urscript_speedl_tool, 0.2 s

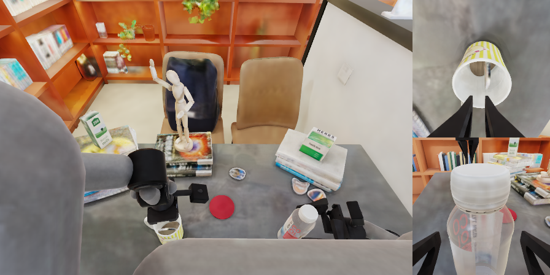R 263 549 213, -98 8 16, 16 -1 99, 82. L -101 535 230, 1 100 3, 17 2 -99, 12. Base. Camera 675, 0 72 69, 100 -1 0

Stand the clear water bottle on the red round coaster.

speedl(in_tool([-0.009, -0.001, 0.030, -0.04, 0.02, 0.04]), a=5) # right
rq_move(36) # right
speedl(in_tool([-0.001, -0.001, -0.021, 0.00, 0.00, 0.00]), a=5) # left
rq_move(221) # left
set_base([0.000, 0.000, 0.00])
